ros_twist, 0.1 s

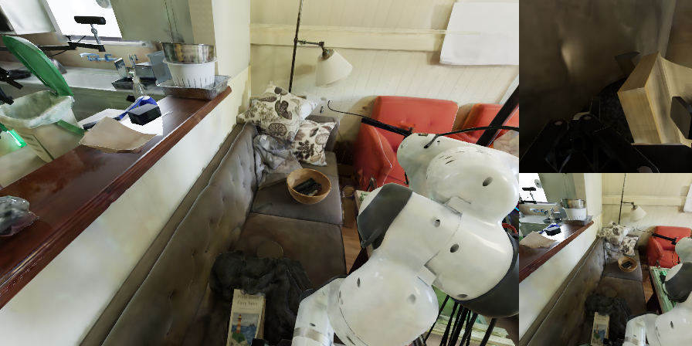R 438 344 93, 75 -8 -65, 66 -1 75, 68. Camera 397 518 980, 16 -77 -62, -98 -21 1

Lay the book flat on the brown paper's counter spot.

twist: {linear: {x: 0.000, y: 0.000, z: 0.000}, angular: {x: 0.00, y: 0.00, z: 0.00}}
gripper: {position: 0.068}
